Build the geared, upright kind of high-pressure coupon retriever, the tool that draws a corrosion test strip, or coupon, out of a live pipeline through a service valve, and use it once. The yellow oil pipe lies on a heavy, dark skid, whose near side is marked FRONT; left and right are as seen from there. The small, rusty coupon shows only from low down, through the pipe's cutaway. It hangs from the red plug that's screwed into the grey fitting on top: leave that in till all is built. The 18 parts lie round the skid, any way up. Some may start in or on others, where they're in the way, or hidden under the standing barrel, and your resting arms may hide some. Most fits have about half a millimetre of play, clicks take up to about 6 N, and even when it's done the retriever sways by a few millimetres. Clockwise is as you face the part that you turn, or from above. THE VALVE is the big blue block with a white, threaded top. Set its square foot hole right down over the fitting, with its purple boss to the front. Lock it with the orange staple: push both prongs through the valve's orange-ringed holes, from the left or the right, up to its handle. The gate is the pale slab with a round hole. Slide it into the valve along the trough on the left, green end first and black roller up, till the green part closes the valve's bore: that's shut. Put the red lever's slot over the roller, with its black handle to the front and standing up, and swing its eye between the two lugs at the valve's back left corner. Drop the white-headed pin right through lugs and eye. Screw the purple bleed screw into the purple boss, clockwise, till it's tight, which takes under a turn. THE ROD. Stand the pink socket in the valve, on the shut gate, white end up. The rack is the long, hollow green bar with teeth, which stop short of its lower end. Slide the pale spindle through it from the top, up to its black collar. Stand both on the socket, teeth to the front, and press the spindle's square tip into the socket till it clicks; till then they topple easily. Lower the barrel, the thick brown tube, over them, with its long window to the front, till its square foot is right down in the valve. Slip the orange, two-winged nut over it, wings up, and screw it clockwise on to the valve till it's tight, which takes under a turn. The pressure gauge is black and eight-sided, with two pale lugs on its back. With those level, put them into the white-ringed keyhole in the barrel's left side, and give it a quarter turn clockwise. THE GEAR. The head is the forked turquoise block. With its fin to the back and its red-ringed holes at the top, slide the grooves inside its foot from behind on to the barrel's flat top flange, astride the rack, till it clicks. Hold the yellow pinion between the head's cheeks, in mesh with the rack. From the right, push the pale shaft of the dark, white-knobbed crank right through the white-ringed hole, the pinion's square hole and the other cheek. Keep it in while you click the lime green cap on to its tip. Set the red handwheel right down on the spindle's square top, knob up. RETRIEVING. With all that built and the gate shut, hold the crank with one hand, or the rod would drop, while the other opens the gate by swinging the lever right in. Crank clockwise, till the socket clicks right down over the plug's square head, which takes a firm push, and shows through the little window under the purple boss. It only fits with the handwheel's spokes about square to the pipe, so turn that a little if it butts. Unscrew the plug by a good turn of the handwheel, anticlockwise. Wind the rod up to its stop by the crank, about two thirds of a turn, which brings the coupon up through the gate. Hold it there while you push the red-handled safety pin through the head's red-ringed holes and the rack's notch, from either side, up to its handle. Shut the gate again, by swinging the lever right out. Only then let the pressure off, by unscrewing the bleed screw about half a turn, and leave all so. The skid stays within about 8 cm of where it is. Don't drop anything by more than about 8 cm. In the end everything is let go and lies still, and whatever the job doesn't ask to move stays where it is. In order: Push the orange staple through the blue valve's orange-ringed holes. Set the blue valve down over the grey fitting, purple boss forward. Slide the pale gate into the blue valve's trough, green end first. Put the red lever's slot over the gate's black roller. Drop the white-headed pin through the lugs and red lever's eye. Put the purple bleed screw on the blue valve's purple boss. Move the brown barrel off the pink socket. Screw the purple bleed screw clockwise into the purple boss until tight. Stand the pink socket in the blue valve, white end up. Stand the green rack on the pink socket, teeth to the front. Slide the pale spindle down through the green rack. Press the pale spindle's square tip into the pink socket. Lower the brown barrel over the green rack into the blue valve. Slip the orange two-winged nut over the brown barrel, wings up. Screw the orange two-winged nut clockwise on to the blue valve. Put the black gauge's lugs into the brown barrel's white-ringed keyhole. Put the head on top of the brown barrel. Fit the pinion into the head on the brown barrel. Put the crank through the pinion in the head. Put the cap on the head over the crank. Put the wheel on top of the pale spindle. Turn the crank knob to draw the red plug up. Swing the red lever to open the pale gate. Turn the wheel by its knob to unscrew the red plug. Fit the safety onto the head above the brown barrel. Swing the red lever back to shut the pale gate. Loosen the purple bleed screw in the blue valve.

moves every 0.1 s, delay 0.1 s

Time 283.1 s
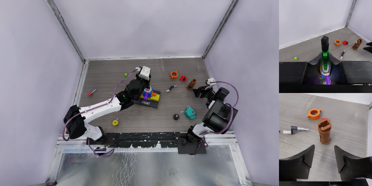C560 R599718382466524591594500535059 L508663377546505589589501454016

R498502509502498498500 L496506505499490499490
R496500508502498498500 L499506503499488499490
R495498506503497498500 L501506502499486500490
R495496504503497499500 L501506502499488500490
R495496503503497499500 L499506503499491499490
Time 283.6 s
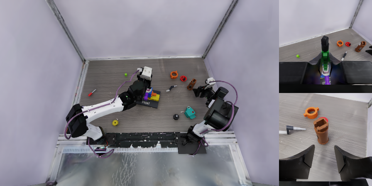C560 R601720384468526591594499533059 L508663377537504593593501463016

R494497503503497499500 L496507503499493499490
R494497502503497499500 L497506503499495499490
R495498502502497500500 L499506502499496499490
R495499500 L500506502499497499490
R496500499 L501506502
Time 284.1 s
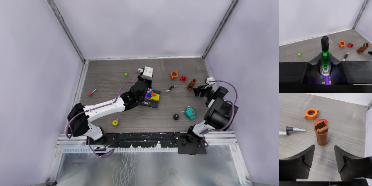C560 R600719385468525592594497534059 L507664377532504595595501468016

R496500499 L501504501
R496500499
R497500499
R498501499
hold
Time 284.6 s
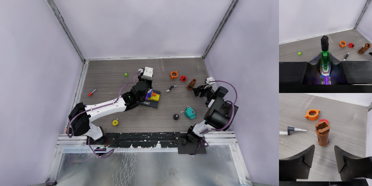C560 R600719385467524591594497535059 L507665377530505595595501470016

hold
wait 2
R496497508 L501501499499500501514
R491493517 L501501499499500501505
R490493522 L500501499500500500526
R495493524 L499502500499500501517
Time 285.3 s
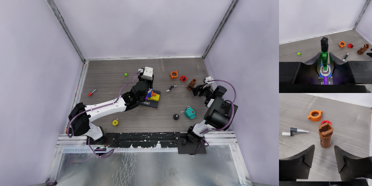C560 R596718387463524590592499538059 L508664377530504595595499470026

R502498520500505499500 L495505493499499502515
R505501518501505499500 L492506485
R507500513501505498500 L492505485
R507499513502504498500 L489506482499499503500
R506497512502504497500 L486507484498498503500
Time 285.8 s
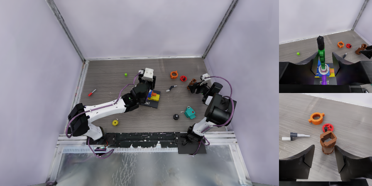C560 R593720392462525589592501539059 L509663374531503595595498469042

R505497513502503497500 L486511484498498504500
R505497510502503498500 L488512487498499504500
R507496508502504498500 L489513489498499505500
R507495506502504498500 L490513490498499505500
R507495506502504497500 L491513489498500505500
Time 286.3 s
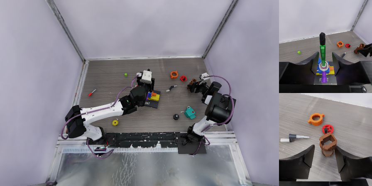C560 R592720394462524589592501539059 L507661370530502595595497470042

R507496505501503497500 L491513488498500505500
R507496505501503497500 L490513488498500505500
R507496504501503498500 L490513490498500505500
R505497503 L491514493498500505500
R503498501 L492514496497499505500
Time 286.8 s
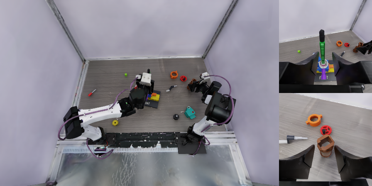C560 R594720395465524590593499536059 L506661366531502595595497469042

R501498501 L493514497497499505500
R500498501 L493514497498499505500
R500498500 L494513497498500505500
L494511498498500504500
L496507499499500503500
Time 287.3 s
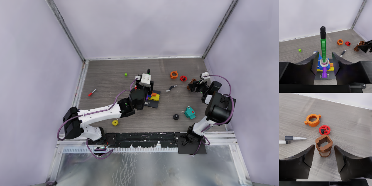C560 R594720396466525591594499535059 L505663366530504595595498470042

L498503499
L499502500
hold
hold
hold
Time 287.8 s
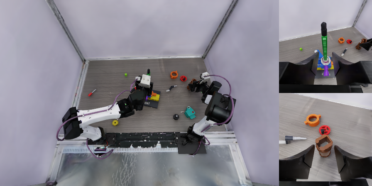C560 R594720396466525591594499535059 L504665365530505595595500470042

hold
R499499500501499500460
R499499500501499500460
R499499500501499500460
R499499500501499500461
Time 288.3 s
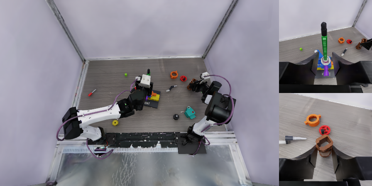C560 R594720396466525591594499535040 L504665365530505595595500470042

R499499500500499500460
R499499500500499500460
R499488498499500501490 L487493503499506501516
R498477497498500501490 L474488505498512502516
R498474497497500501490 L472487504498514503512
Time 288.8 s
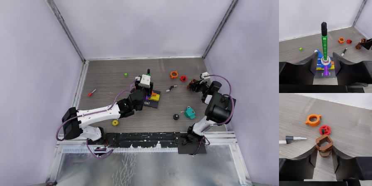C560 R594719395466525591593499536040 L503664365532506595595500468051

R492470508497499501490 L471489500498516503517
R484476517495498501490 L480499493497520506516
R477482523493498502490 L483511490495522510512
R483491517493500502490 L489514492495518509500
R485491515493501502490 L490512485496518508516
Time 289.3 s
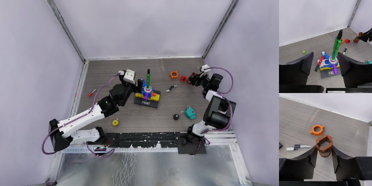C560 R589705401461523589591496541040 L488656366544505590590498456073

R485490515492502502490 L490514480496520507516
R479483519493501502490 L484515477495520508512
R482486517494501501490 L486511481496517506500
R482488514493501501490 L490510478496517505500
R481491512492502501490 L494516475496518505500
